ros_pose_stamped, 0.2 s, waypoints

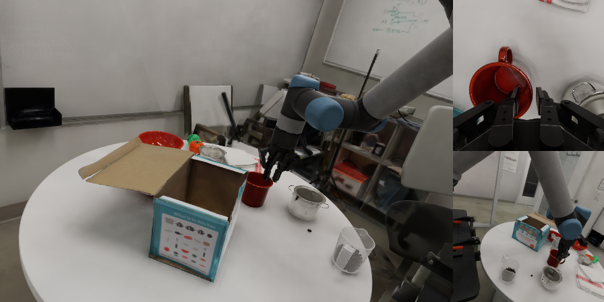R 640 -225 98, 2 3 -100, -53 -85 -4, 23. Camera 237 520 506, 57 -71 -40, -70 -68 22
pose: {position: {x: 0.6403, y: -0.2248, z: 0.0976}, orientation: {x: -0.961, y: 0.277, z: -0.007, w: 0.016}}
gripper: {position: 0.0231}

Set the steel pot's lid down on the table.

pose: {position: {x: 0.6389, y: -0.2249, z: 0.1176}, orientation: {x: -0.961, y: 0.278, z: -0.006, w: 0.016}}
gripper: {position: 0.0237}
